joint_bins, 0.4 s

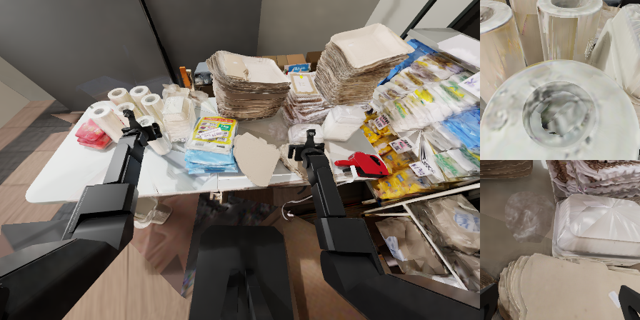R joints -5 8 0 -86 0 0 33, 603 -268 134, 84 -9 -53, -2 -99 14, 99. L joints 18 -25 5 64 22 1 -22, 669 469 170, 87 24 -43, 26 -97 0, 92. Torso joints 20. Base. Camera 218 24 652, 51 0 -86, 1 -100 1

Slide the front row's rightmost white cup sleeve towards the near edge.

128 128 128 128 128 128 128 253 97 124 141 161 136 130 122 203 128 128 128 128
